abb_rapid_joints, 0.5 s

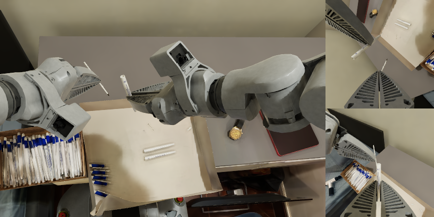R joints 35 -45 -115 -95 121 -49 -3, 610 -30 322, 36 48 -80, 66 -74 -15, 8. L joints 10 54 66 -100 9 -6 -59, 664 53 316, 48 -49 -73, -45 58 -68, 0. Camera 372 27 881, 34 -19 -92, -14 -98 15
T_ROB_R: MoveAbsJ [35.4,-45.2,-115.1,-95.4,121.2,-48.8,-3.4], vmax, fine, tool0;
T_ROB_R: g_MoveTo 8.3;
T_ROB_L: MoveAbsJ [9.7,54.0,66.4,-100.1,9.0,-6.3,-58.8], vmax, fine, tool0;
T_ROB_L: g_MoveTo 0.0;

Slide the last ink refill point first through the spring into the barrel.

T_ROB_R: g_MoveTo 4.8;
T_ROB_L: MoveAbsJ [-0.4,46.5,64.3,-75.5,5.1,-41.8,-58.9], vmax, fine, tool0;
